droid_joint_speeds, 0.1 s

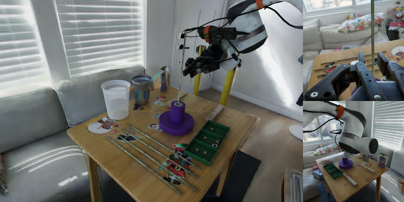R joints 5 1 -38 -117 70 86 68, 543 -48 215, 33 91 -26, 92 -37 -13, 28. Camera 380 534 424, 41 -77 -48, -88 -48 2

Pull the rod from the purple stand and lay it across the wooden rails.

[-0.11, 0.24, 0.05, 0.03, 0.19, -0.29, -0.23, 0.68]
